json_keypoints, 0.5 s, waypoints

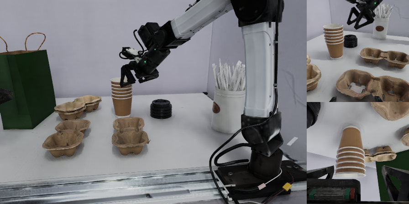R 390 -112 164, 54 49 -68, -67 75 1, 91. L 248 252 168, 32 -95 -4, -95 -32 1, 36. Camera -395 -84 339, 94 -13 -31, -13 -99 0
{"right": {"points": [324.6, -171.0, 245.4, 426.7, -153.0, 163.4, 352.7, -70.2, 164.5]}, "left": {"points": [209.3, 365.6, 172.7, 221.3, 243.1, 167.9, 274.1, 261.0, 167.5]}}

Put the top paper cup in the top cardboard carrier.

{"right": {"points": [335.9, -161.6, 242.9, 444.3, -153.8, 167.2, 379.2, -62.2, 166.8]}, "left": {"points": [209.4, 365.7, 172.7, 221.2, 243.1, 167.7, 274.2, 261.0, 167.5]}}
